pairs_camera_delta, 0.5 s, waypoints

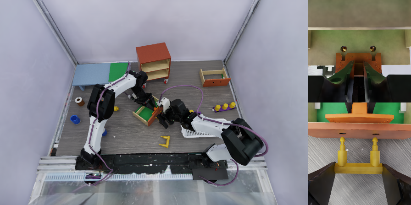R 59 89 960, -59 -6 80, 60 -69 39, 68. L -5 35 969, 46 71 54, 61 -69 39, 16. Camera 929, -1 -51 -86

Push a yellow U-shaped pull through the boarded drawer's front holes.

R: position x=-2 y=-3 z=-1 rotation rx=+0.3 ry=+0.1 rz=+0.3 grip=-41 | L: rotation rx=+0.0 ry=+0.1 rz=+0.0 grip=-16
